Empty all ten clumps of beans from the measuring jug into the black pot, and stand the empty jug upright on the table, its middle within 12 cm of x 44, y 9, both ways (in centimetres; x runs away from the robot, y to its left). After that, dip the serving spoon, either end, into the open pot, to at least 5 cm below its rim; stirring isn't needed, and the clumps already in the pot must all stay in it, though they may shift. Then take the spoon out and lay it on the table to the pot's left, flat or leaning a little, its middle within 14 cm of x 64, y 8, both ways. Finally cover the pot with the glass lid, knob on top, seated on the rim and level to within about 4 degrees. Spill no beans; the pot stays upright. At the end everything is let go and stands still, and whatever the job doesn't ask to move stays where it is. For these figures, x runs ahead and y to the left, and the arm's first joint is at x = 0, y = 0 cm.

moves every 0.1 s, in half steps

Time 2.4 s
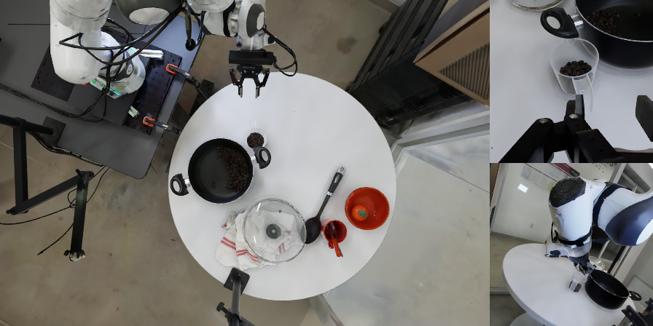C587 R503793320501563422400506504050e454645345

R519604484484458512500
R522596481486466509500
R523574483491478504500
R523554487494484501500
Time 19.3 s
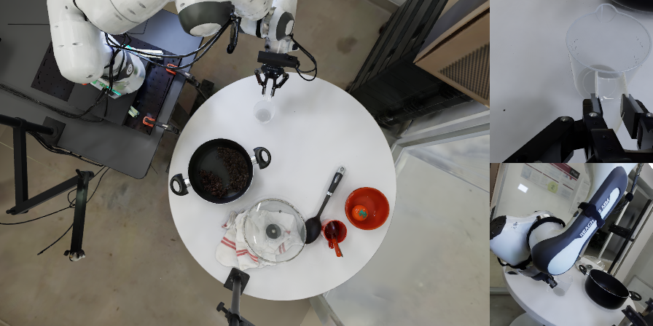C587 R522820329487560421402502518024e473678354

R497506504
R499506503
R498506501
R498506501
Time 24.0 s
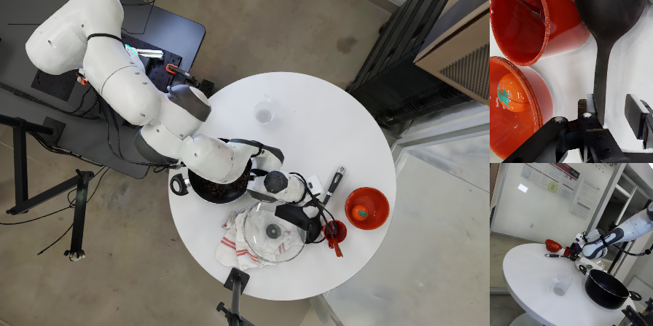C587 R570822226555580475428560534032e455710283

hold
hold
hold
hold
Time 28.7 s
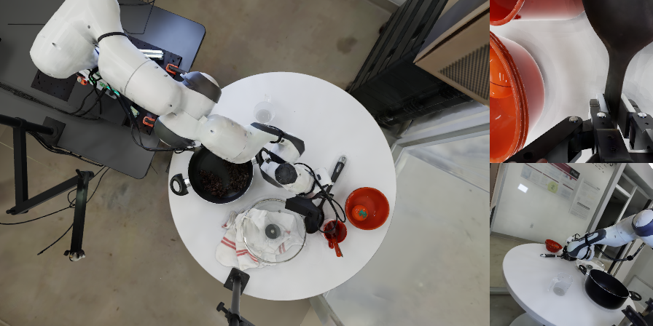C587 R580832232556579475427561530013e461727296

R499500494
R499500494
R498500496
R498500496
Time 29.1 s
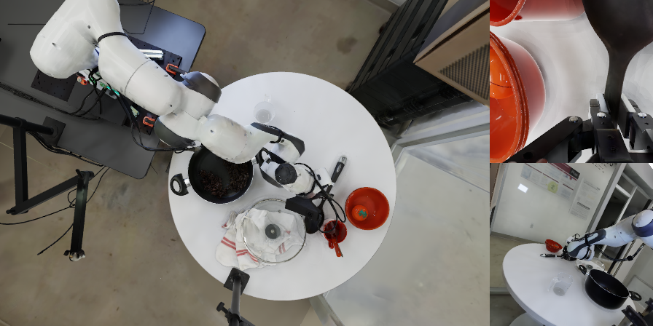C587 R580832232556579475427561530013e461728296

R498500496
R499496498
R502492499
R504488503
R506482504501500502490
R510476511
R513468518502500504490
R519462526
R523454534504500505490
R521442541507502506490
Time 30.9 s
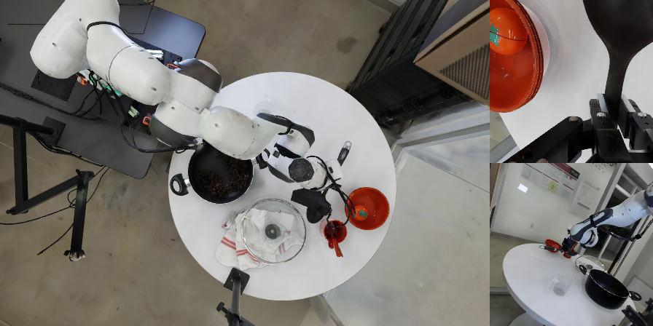C587 R579815244545589488420546538013e464699294

R453376545519498511490
R467404538512498506490
R480428532507498501490
R490440525
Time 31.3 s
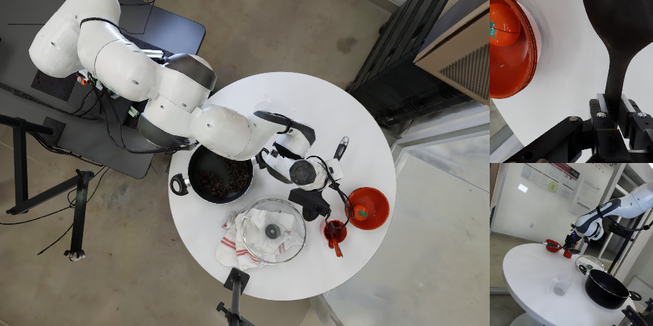C587 R574809247540591493417540540013e462688292

R496444520
R502442514
R505438511
R506440508
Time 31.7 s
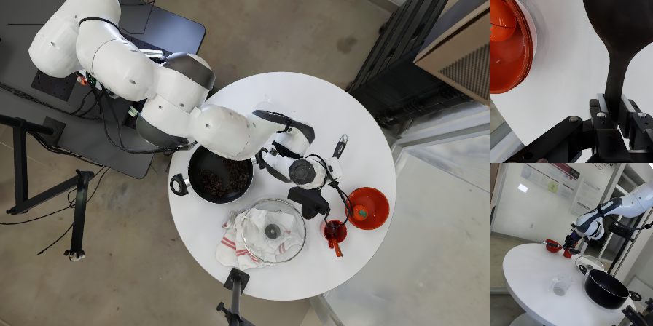C587 R574807249541591494418539541013e461686292

R504450505
R501466502
R498484501
hold
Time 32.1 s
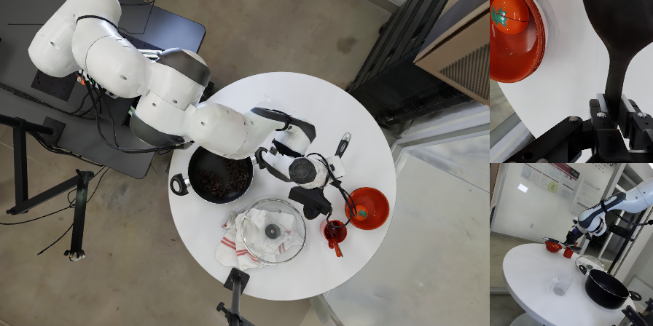C587 R574801250542591494418540540013e459681292

R502506499
R505508496
R506506495
R508504494
R506504495
R506506495
R506506495
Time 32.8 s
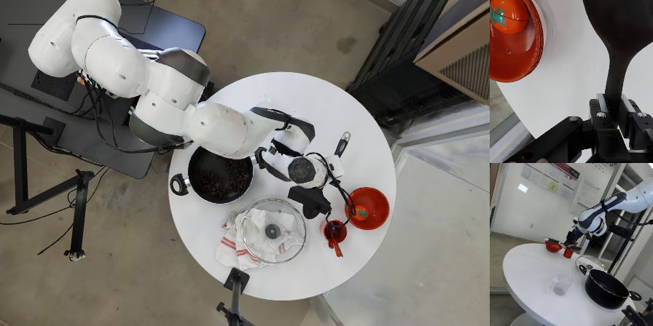C587 R573801250542591494418540540013e459680292

R506506495
R506504495
R505502496
R505500496
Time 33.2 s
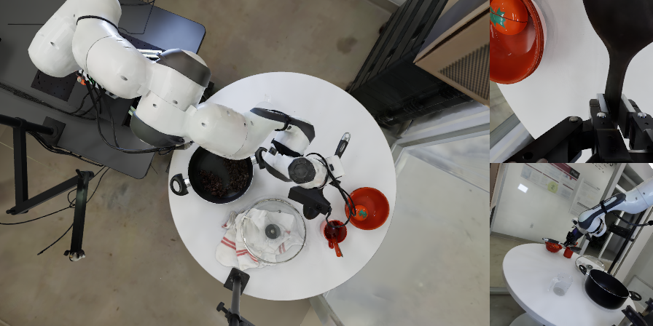C587 R574801250542591494418541540013e460681292

hold
hold
hold
hold
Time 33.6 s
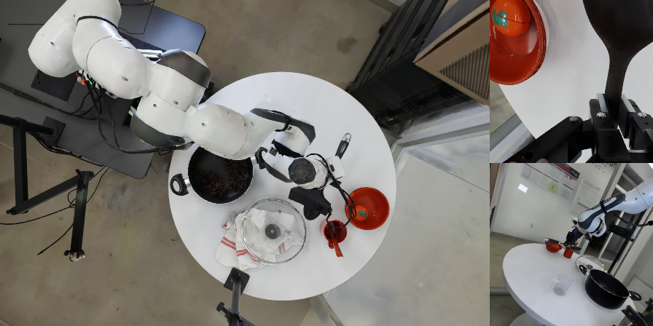C587 R574801249542590494418541540013e459682292

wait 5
R475482518511504504490
R454466533520508506490
R414436556537514509490
R378406575552520511490
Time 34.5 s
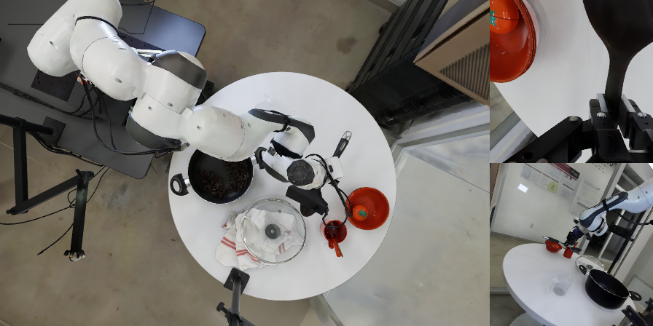C587 R571799253541591500420536548013e456678290

R346390591560522514490
R323384604562520515490
R307404616560518514490
R298424624555516514490
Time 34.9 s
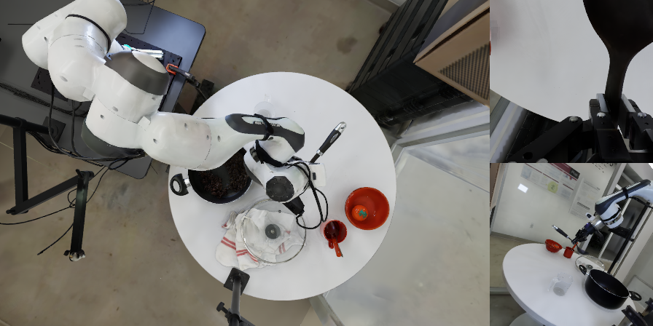C587 R555787261539590521425517564013e442663284

R293448629553514513490
R293462629550514512490
R297474600544512508490
R303480571537510504490
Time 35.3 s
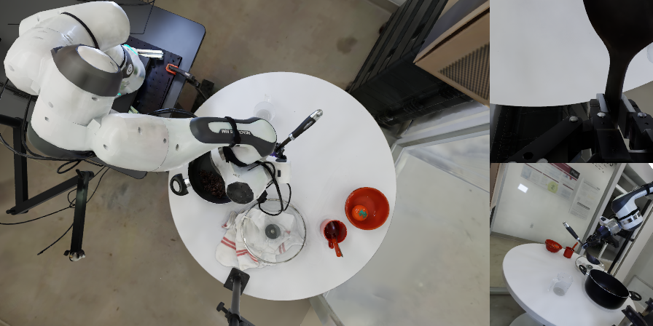C587 R527781278538582543432493573013e421651282

R315500526530506497490
R328516493523502492490
R359546478515500489490
R390566477510498489490
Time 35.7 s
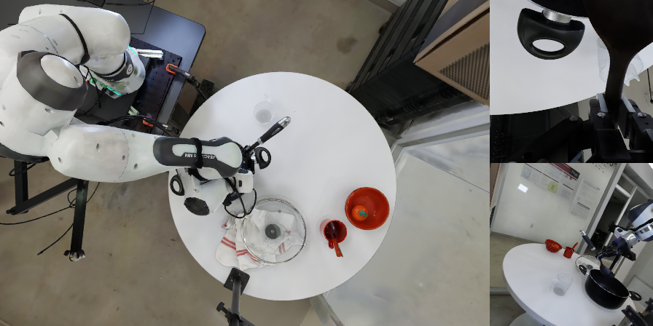C587 R502785274541577550434486574013e407649278

R429588490506498490490
R455604499506496493490
R478596504502496495490
R489586501500496496490
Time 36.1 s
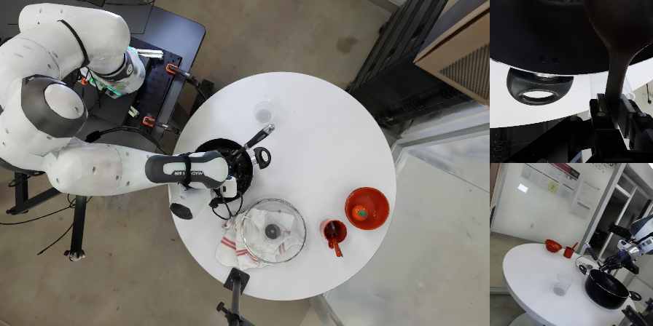C587 R494799272543574552435485574013e403657272

R498562501
R500540500498494496490
R502520499497494499490
R500510500497494499490
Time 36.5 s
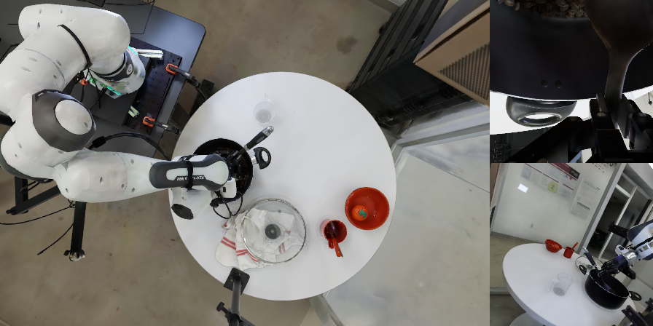C587 R494805272543573553434485574013e403664268

R498504501497496499490
R495502504
R494502505
R494502507
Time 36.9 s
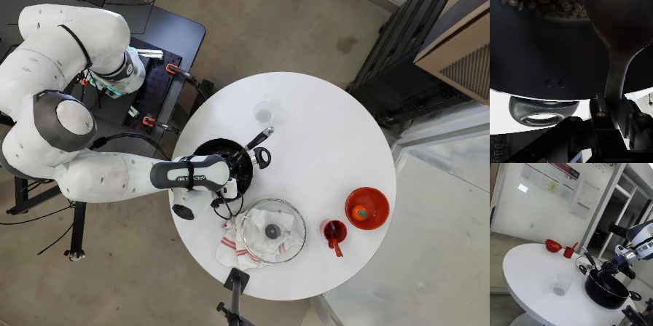C587 R494805272543573553434486574013e404664268

R494502507
R494500507
R495500504
R495498504
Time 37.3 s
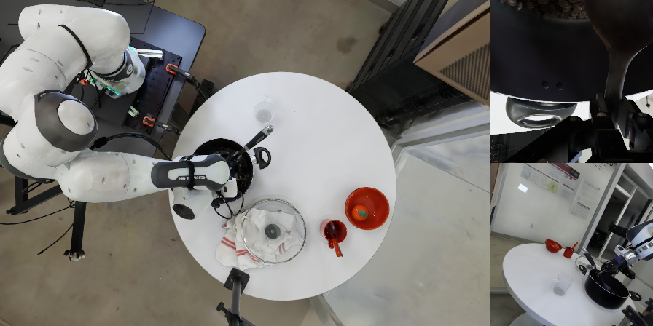C587 R494806272543573553433486573013e404664268

R496498502
R496496502
R498496501
R498496501
R498496501
R499496498
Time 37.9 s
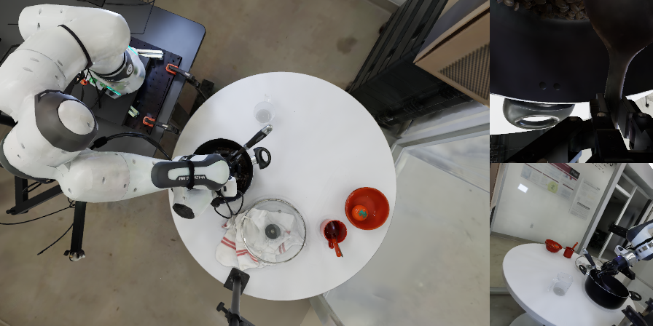C587 R494806273543573553433486573013e404664268

R499496498
R499496498
hold
hold
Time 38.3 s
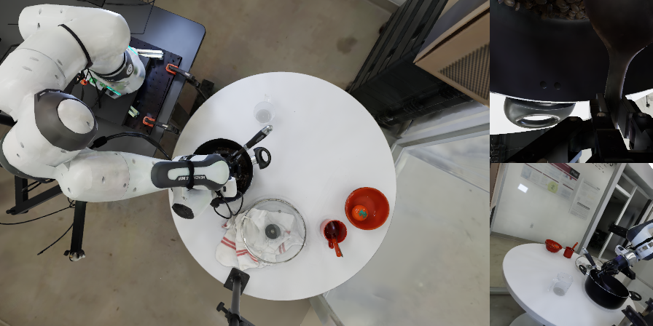C587 R494805272543573553433486573013e404663268

hold
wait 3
R506476504
R512452507
R522414514
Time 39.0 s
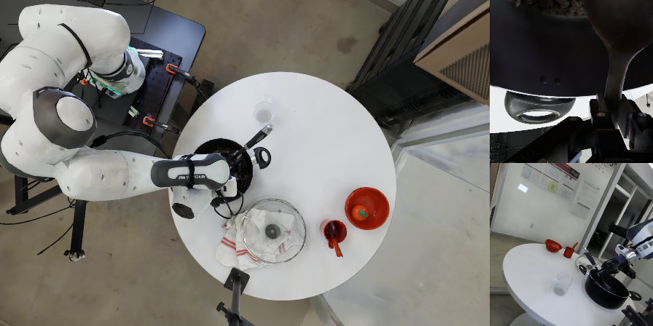C587 R495803273543573552433487573013e404661270

R527384520
R540372534501500502490
R550372545499500507490
R572400559494498512490
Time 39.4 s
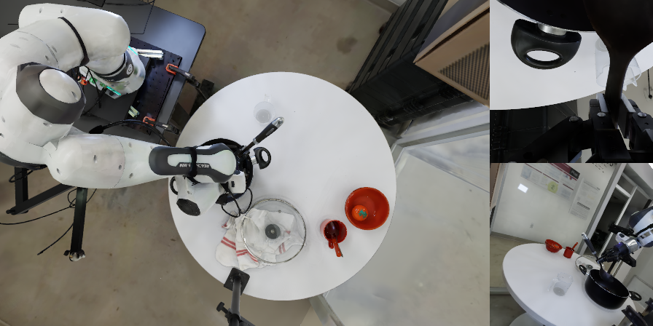C587 R502789276544573552433489573013e405652276

R592426567490496516490
R619466565477490517490
R644496556466484516490
R665526535453474513490
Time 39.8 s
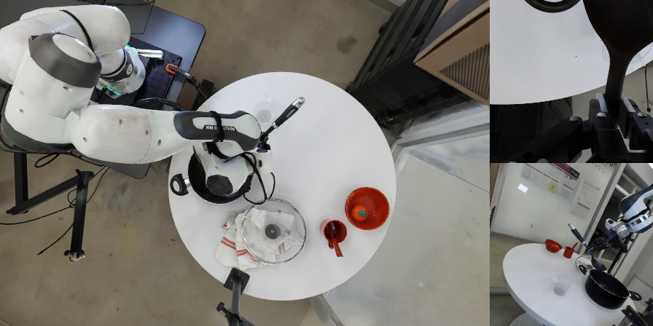C587 R519781287535582545428493569013e419646286

R673546515445468510490
R679560499441466506490
R682572491440464504490
R674594489442466499490
